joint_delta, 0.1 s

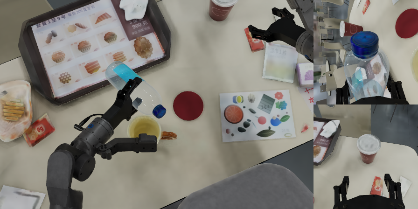R joints -7 17 24 -116 -10 54 48, 464 -330 215, 78 21 -58, 27 -96 2, 72. L joints 3 31 19 -111 44 -20 -39, 414 36 172, 50 -75 -42, -46 19 -87, 65. Camera 131 93 1134, 24 -9 -97, -36 -93 0

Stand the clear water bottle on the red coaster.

L439469519522411535396460
